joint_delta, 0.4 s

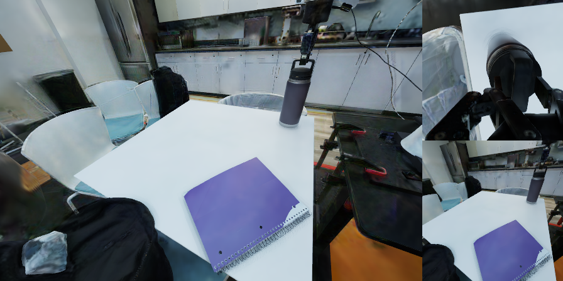R joints -23 -18 -4 -150 -1 133 -18, 366 -184 273, 0 0 -100, 16 99 0, 46. Camera 392 548 400, 39 -71 -59, -90 -43 -7

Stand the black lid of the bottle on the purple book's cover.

R503500500502500498503454
